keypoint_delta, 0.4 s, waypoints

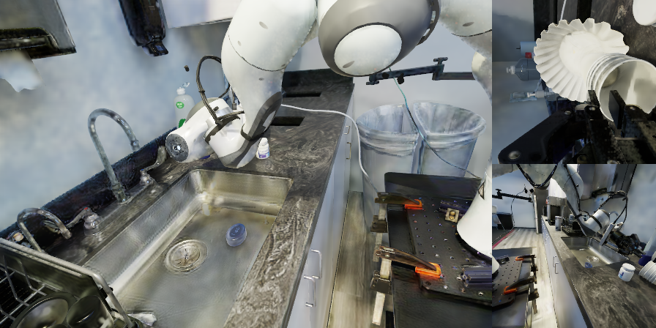R -89 318 867, 31 26 91, -5 96 -26, 19. Camera 569, -6 46 88, 99 14 0

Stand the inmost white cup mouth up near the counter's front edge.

R495503502497503501496495504
